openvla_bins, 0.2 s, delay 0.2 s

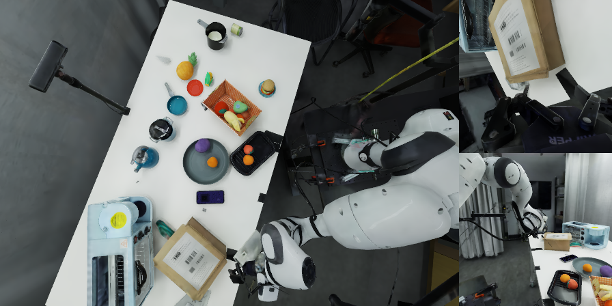R 29 467 674, -54 43 72, 65 -32 68, 88. Camera 886, 0 -10 -99

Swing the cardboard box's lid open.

126 131 130 129 127 124 255
